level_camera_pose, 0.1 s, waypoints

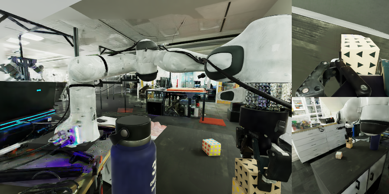R 256 215 252, 0 100 0, -23 0 -97, 57. Camera 669, 0 11 99, 100 0 0
R564554313500600500477500403057

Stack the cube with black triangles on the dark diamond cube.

R564554313500600500477500403086
